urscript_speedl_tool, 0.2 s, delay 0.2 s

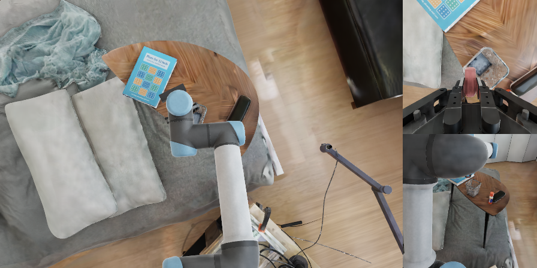R -68 1192 203, -1 100 3, 89 0 45, 19. Camera 1361, 0 99 11, 100 0 0

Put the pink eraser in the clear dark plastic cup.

speedl(in_tool([-0.001, -0.003, -0.001, 0.00, 0.00, 0.00]), a=5)
rq_move(255)
